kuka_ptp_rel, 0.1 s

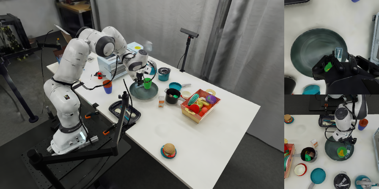R joints -4 36 8 -109 18 149 5, 638 83 68, 5 25 -97, 29 92 26, 49. Camera -199 -748 977, 55 51 -66, 68 -73 0

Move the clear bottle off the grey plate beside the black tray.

PTP_REL {A1 0.03, A2 0.59, A3 0.09, A4 0.29, A5 0.13, A6 0.37, A7 -0.11}
GRIP(48.0)
